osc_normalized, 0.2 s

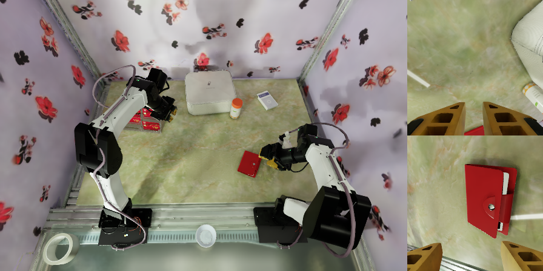R 207 -258 104, 23 56 -79, -33 -72 -61, 49. L 393 129 154, 20 -31 -93, 81 -48 34, 14. Camera -113 -2 851, 50 -1 -86, -1 -100 0

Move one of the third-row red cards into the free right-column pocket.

[0.000, 0.000, 0.000, 0.000, 0.000, 0.000, -0.07, 0.070, 0.139, 0.001, 0.048, 0.027, 0.140, 0.68]
